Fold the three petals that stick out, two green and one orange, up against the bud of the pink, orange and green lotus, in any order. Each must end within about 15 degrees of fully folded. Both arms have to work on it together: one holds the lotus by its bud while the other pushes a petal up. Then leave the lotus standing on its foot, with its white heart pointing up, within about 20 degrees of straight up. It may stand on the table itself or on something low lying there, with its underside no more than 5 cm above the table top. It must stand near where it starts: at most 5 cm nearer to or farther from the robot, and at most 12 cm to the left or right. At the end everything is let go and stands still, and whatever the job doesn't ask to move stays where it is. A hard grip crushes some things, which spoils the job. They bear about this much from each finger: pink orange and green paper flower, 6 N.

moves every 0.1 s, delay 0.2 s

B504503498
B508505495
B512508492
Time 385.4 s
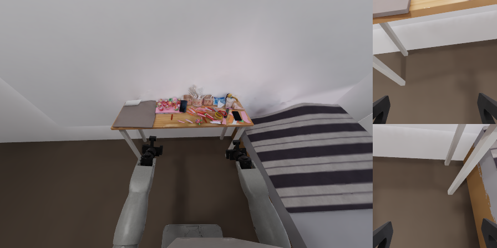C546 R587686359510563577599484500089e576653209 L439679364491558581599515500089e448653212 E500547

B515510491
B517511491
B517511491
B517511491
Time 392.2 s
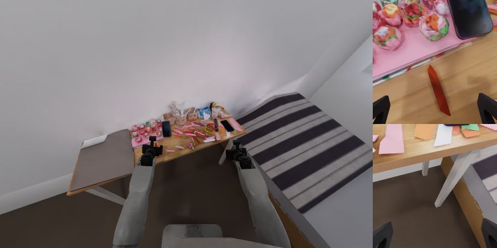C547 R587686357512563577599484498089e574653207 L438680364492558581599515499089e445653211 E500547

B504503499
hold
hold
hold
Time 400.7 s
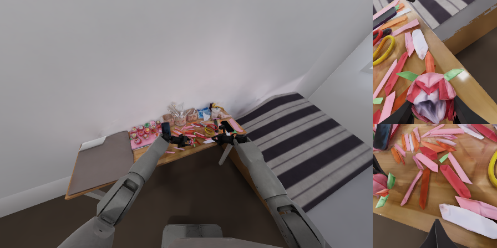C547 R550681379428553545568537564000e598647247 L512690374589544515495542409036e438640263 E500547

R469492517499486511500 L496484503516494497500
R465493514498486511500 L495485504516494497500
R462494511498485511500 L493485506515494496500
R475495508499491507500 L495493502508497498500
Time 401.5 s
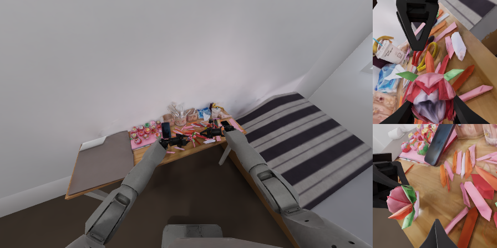C547 R528677386407534514531552580000e588635273 L509679378587526542511573433036e433645252 E500547

R486497495 L498498501508497498500
R488496493 L499499501505498499500
R491496493
R493501492
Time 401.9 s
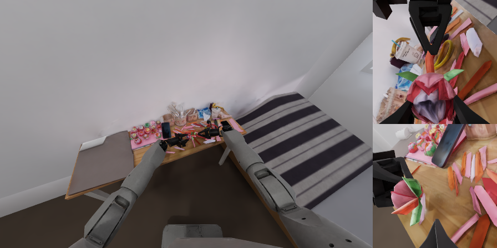C547 R524676385406531511527553581000e586635274 L507677380585518549515581443036e433646250 E500547

R494501493
R496500496 Le494498501
R496498496 Le493498501
R495499496
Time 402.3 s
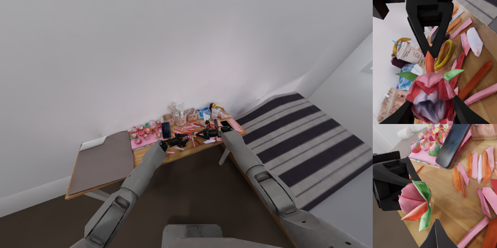C547 R521676383406531510526553581000e586637272 L507677380585518549516581443036e433646250 E500547

R495499495 L497500501
R497501496 L497499501
R499501498
hold
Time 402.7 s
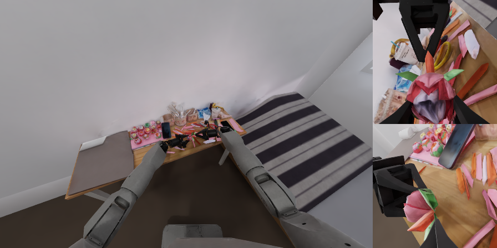C547 R519675381406531510526553581000e586638270 L508678378585518549516580442036e432646250 E500547

hold
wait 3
R496501496
R492501492
R490499488
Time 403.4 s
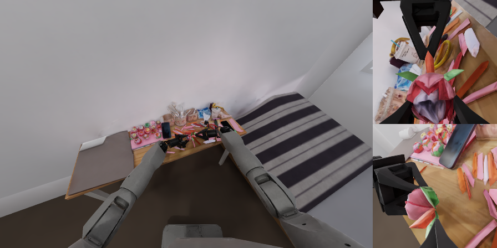C547 R519675381406531510526553581000e586638270 L507678378585518549516580442036e431645249 E500547

R490498488
R490498491
R490498493
R489499495
